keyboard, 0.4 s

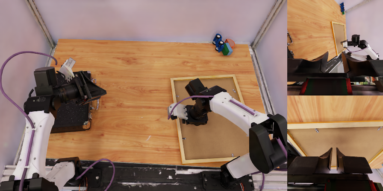R 213 892 397, -20 98 4, -2 -5 100, 15. L -175 697 430, 70 43 57, 61 -78 -15, 51. Camera 950, -1 86 52, 100 2 0

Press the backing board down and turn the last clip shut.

R> d32 w29 e10 z5
